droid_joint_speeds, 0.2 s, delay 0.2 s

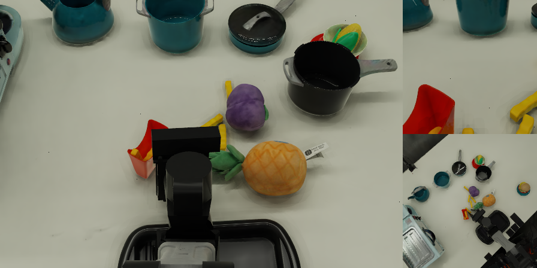R joints 10 142 82 42 -8 2, 605 132 11, 90 31 -31, 30 -95 -8, 26. Camera 147 3 755, 57 11 -81, 18 -98 0

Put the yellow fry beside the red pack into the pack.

[0.01, -0.01, -0.02, 0.01, -0.01, 0.00, 1.00]
